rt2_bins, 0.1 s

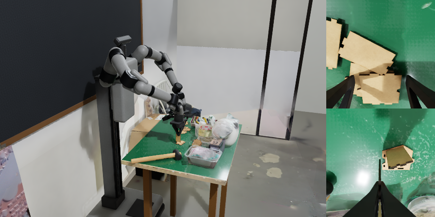R 409 -105 76, 3 -1 -100, 24 97 0, 2. L 326 235 15, -1 0 -100, -84 55 0, 66. Camera 873 -1652 832, -32 88 -34, 94 34 0

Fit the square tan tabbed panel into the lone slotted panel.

0 128 128 126 128 128 128 255 128 128 127 128 128 128 64
